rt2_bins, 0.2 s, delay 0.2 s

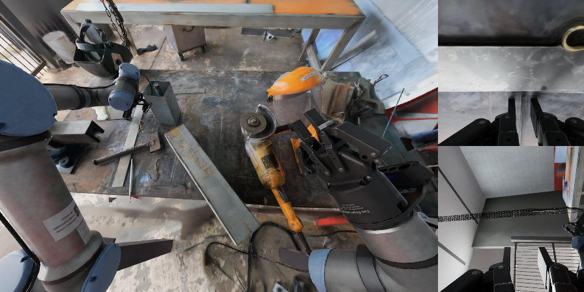R 305 -122 442, 81 53 22, 12 22 -97, 30. L 651 578 15, -8 49 -87, -99 -14 1, 18. Camera 129 8 655, 49 7 -87, 7 -100 -3

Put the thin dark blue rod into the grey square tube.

0 128 128 128 128 128 128 166 128 128 128 128 128 128 255
